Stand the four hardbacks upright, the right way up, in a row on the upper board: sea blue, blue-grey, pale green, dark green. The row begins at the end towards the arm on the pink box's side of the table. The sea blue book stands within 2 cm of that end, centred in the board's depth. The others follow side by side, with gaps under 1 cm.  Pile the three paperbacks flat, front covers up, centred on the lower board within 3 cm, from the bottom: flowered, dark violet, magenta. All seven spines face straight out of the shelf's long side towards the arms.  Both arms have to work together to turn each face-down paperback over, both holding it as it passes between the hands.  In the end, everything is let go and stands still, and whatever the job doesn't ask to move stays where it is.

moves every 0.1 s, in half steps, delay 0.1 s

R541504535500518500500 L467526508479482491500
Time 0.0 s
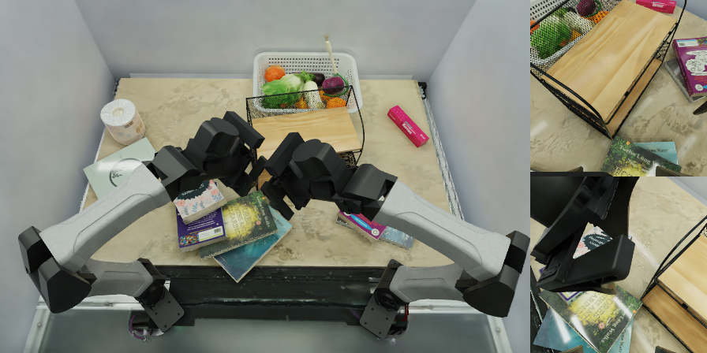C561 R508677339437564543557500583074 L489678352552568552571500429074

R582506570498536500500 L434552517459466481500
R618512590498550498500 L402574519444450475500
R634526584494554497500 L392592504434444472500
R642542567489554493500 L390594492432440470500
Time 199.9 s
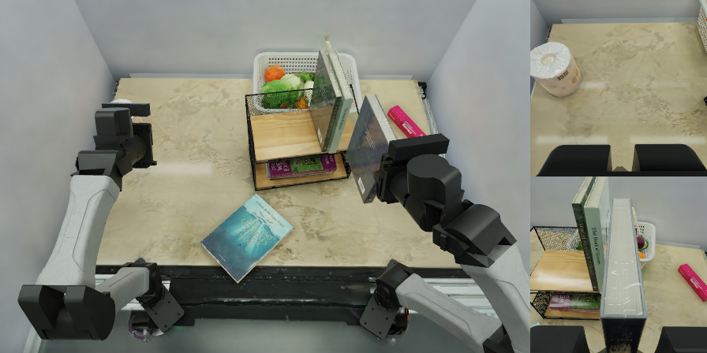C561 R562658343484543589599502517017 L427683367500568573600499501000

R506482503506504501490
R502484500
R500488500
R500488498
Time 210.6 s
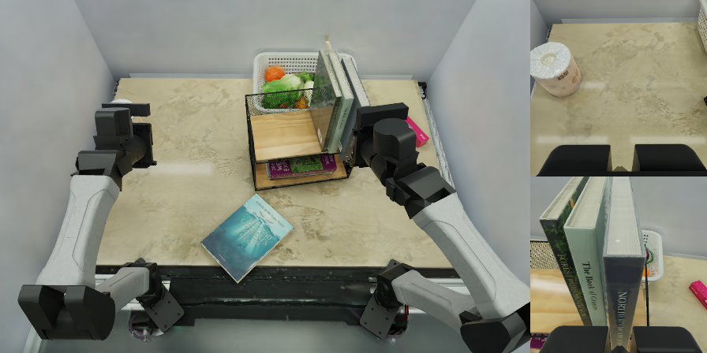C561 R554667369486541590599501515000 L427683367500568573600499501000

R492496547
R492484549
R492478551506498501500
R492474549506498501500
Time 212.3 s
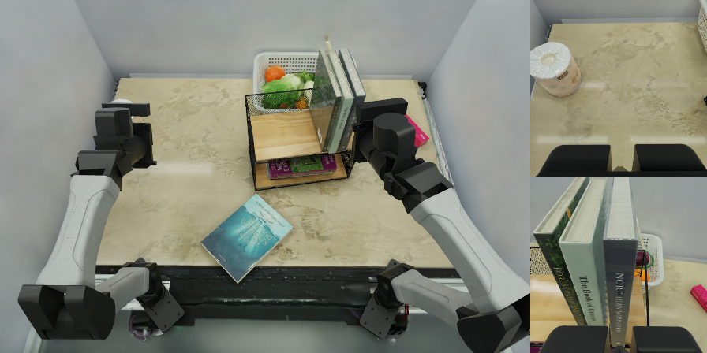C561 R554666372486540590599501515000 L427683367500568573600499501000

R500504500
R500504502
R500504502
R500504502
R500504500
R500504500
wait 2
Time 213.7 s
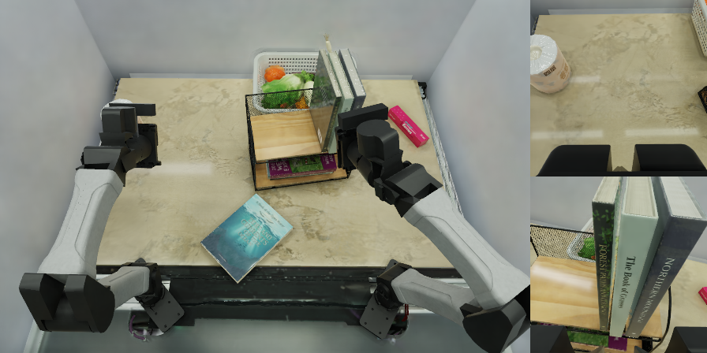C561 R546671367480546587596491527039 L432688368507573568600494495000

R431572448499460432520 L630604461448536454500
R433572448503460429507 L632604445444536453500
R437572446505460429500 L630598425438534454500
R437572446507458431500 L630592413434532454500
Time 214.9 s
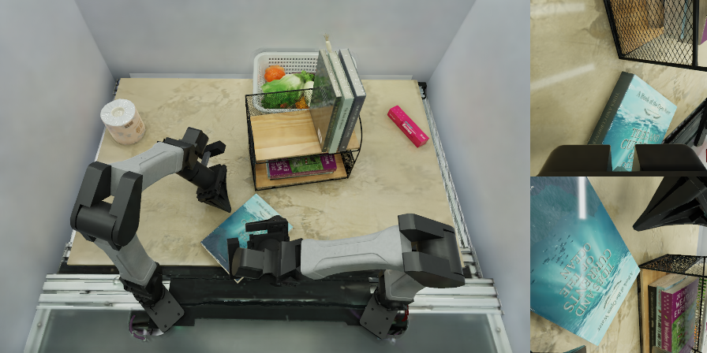C561 R506714327476566571489426566068 L477719343564576489575435490000

R465520464513472476500 L505506477490500497500
R474500487509486491500 L503508477492502499500
R480486503504496503500 L504506483494502499500
R480486505503500506500 L503504490
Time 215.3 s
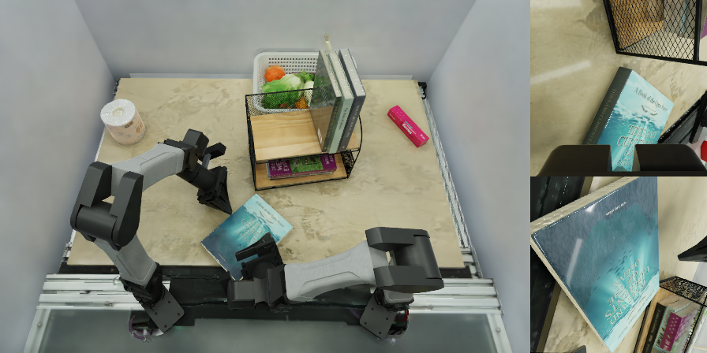C561 R504718322476566571472425560068 L478719341565575487574434491000

R480488505501500506500 L499502496
R480488505501500506500 L500504498
R482490502501500506500
R484490502501500506500
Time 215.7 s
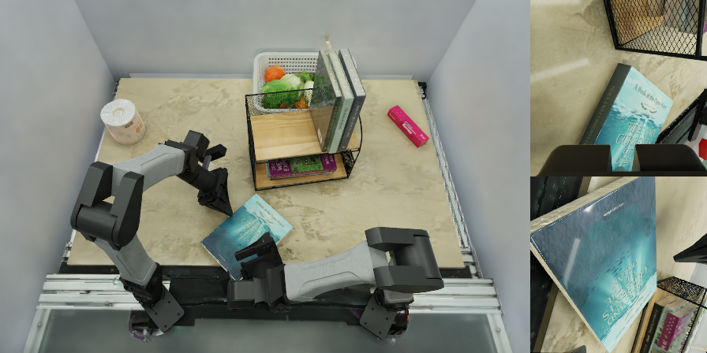C561 R504717322475565571472424559068 L478719341566574486574433492000

R488492502
R494496501
hold
hold
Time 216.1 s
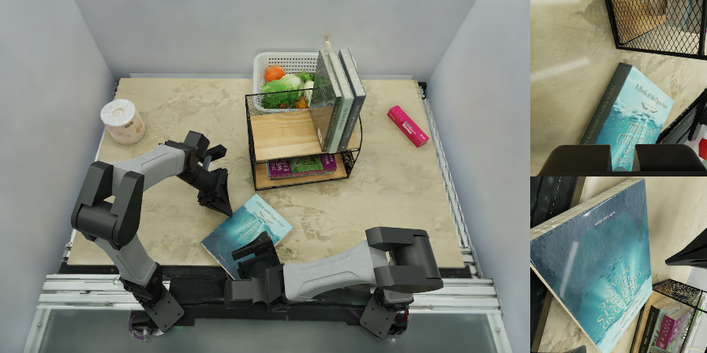C561 R502716322473565572473424559068 L478720341565574486574433492000

hold
R498518500 L500516498
R498536500502502502500 L501532494498500500500
R502546500 L501538492
R514550500 L501534494
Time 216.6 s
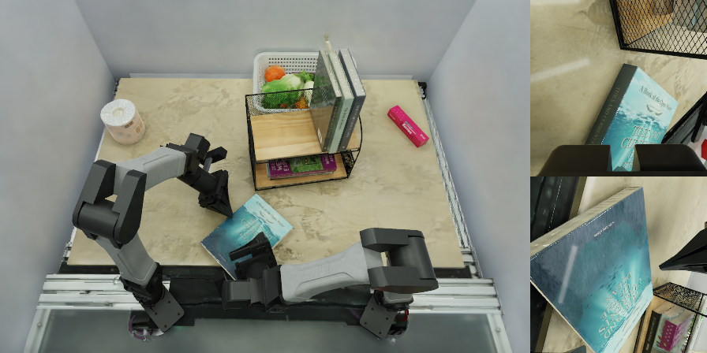C561 R499718322472563572476423559068 L478723340565574486574433492000

R519542504501502494500 L502522498
R523536503501502492500 L502516500
R524536501499500490500 L500512500
R526536501495500489500 L500510502
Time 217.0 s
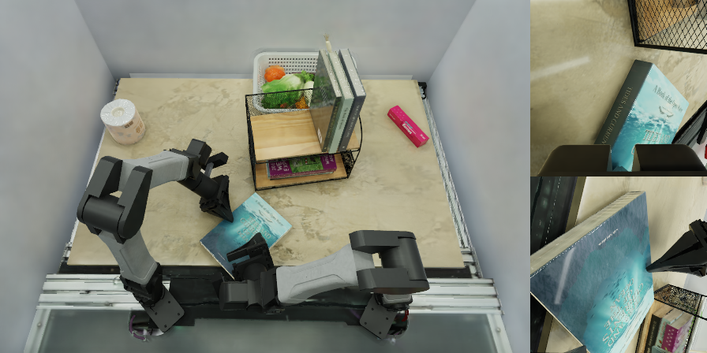C561 R497720323471560574478420556067 L478727339565574485574433493000

R526536501495500489500 L496508502500500502500
R524536501495500489500 L494510501501500506500
R521536503495500489500 L488518502501500510500
R517536508495500489500 L482524500502502514500
R514536512495500489500 L476534499502502518500
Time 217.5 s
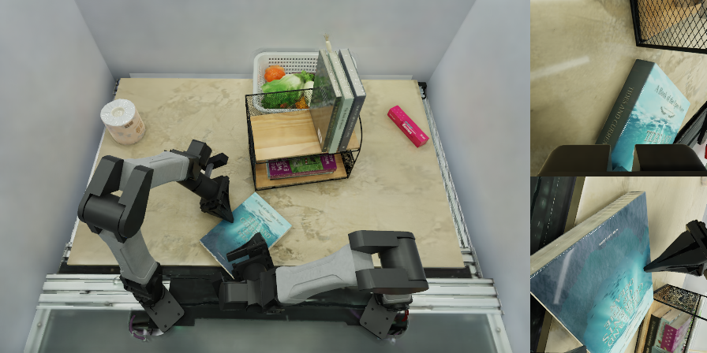C561 R497720323471560574478420556067 L478728339565574485574433493000

R510534515495500491500 L469544496503502524500
R506528517495502495500 L471542492501504522500
R505520522498506498500 L472544487499504522500
R499508526501508504500 L475540481494504519500
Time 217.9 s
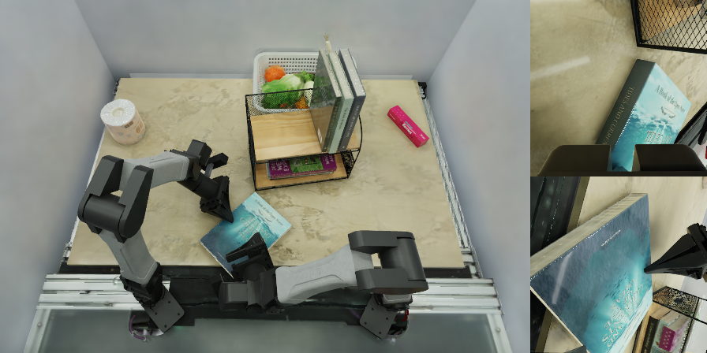C561 R497720323470560574475420555067 L478728339565574485574433493000

R494494533503512510500 L481536476492504517500
R493480537502514514500 L481534478492506515500
R491466541500516518500 L481532478492506513500
R491452543495516523500 L482528486492506513500
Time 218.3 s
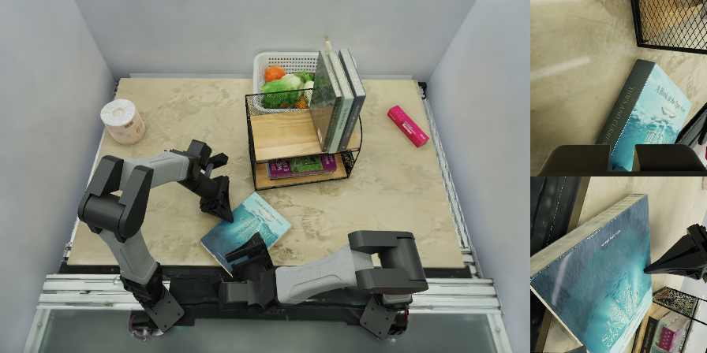C561 R497720324470560574475420555068 L478728339565574485574433493000

R492442545489518528500 L483526490493506511500
R492432545485518528500 L481524494495506511500
R492438519479508525500 L480520501497504510500
R491450509473504524500 L479516507499504508500
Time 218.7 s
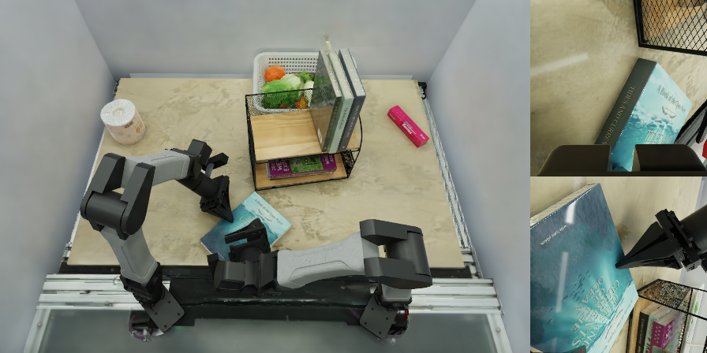C561 R496712331472560575488421560068 L478728339566573482574433494000

R491458509469502522500 L479514511499504508500
R487460510468502520500 L478510515503502508500
R485462510468502520500 L480506519505502505500
R481462510470502520500 L479502523507500505500
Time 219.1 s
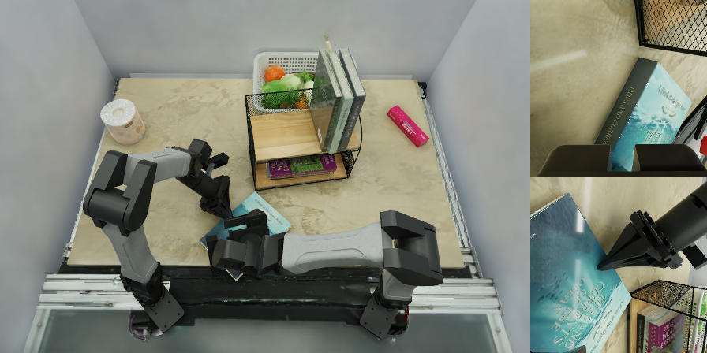C561 R495707334470566569493427568068 L478728339566573480573432495000

R481464510470502518500 L479498529506500503500
R479466511472502516500 L480496533508498503500
R477468513474500515500 L481494539512498500500
R474474515475500513500 L481492543514498500500
